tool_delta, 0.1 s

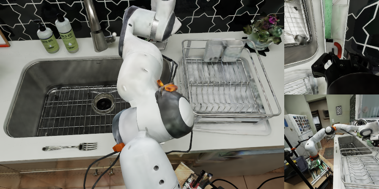R 76 692 783, 0 91 42, -2 -42 91, 47. Camera 995, -1 85 53, 100 1 0

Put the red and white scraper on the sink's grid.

R500500500500500500495
